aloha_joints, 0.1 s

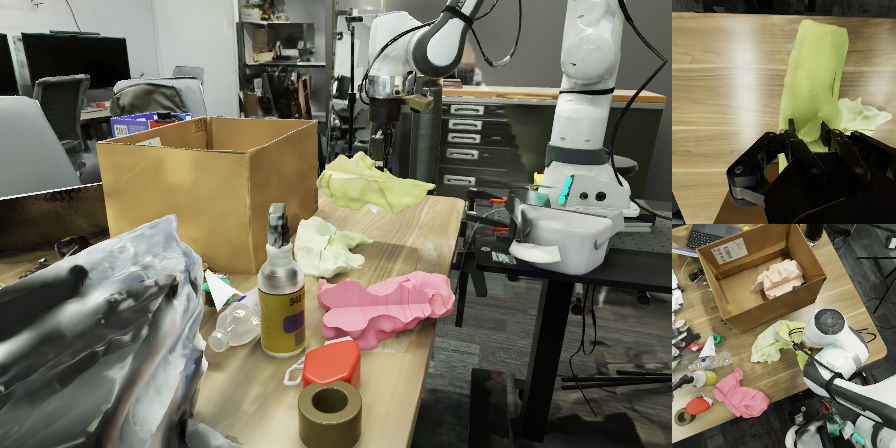R joints -13 5 28 -148 -5 153 20, 434 128 182, 1 1 -100, 1 100 1, 32. Camera 204 1222 456, 28 -89 -35, -95 -30 0
[-0.226, 0.085, 0.491, -2.578, -0.095, 2.667, 0.346, 0.39]

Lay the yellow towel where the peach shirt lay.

[-0.238, 0.037, 0.508, -2.612, -0.045, 2.642, 0.290, 0.01]
